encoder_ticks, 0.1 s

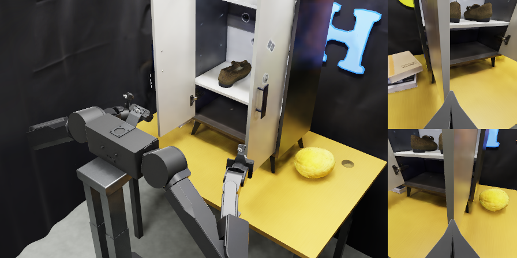R joints 15 58 -5 -133 -57 -12 21, 482 -282 300, 92 37 -14, 37 -93 -1, 0. L joints -11 -59 -2 136 55 18 -22, 479 262 297, 92 -37 -16, -37 -93 2, 0. Torso joints 80. Base. Camera -699 -1011 1379, 63 53 -56, 64 -77 0
2214,2710,1989,533,1396,1913,2290,0,1928,1382,2021,3596,2676,2255,1798,0,80,0,0,2048

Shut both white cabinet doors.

2229,2731,1961,583,1363,1980,2282,0,1907,1355,2059,3552,2720,2190,1819,0,80,0,0,2048
